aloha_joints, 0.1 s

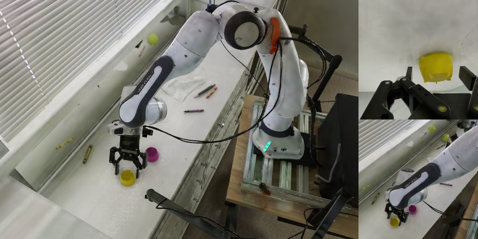R joints -5 32 33 -119 49 150 -111, 516 366 23, -7 66 -75, -100 -5 5, 80. Camera 196 800 1004, 16 -60 -78, -96 -27 1
[-0.079, 0.551, 0.570, -2.071, 0.858, 2.616, -1.944, 0.90]

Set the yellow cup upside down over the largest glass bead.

[-0.074, 0.464, 0.560, -2.097, 0.821, 2.578, -1.874, 0.90]
